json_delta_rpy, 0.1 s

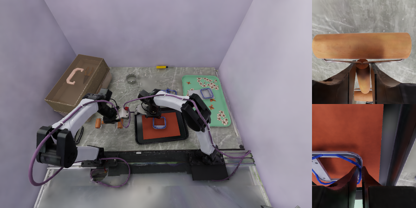R 264 -32 33, 0 2 -100, 100 1 0, 9. L 215 238 93, 0 -36 -93, -100 -3 1, 23. Camera -120 9 862, 50 -3 -86, -2 -100 2

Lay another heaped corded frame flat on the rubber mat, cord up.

{"right": {"position": {"x": -0.3, "y": -0.4, "z": -0.5}, "grip": 0.00}, "left": {"grip": 0.00}}
